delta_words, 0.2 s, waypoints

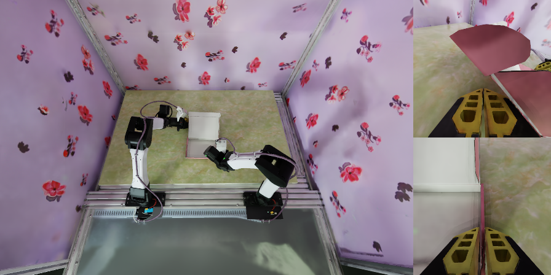R 83 926 434, 2 72 70, 100 -1 -1, 7. L -91 902 619, 93 33 15, 25 -29 -93, 0. Camera 951, 1 87 50, 100 -1 0

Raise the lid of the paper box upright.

R right 4 down 1 near 1 tipright 1 close 3 L right 6 up 35 near 6 tipnear 10 ccw 4 tipright 5
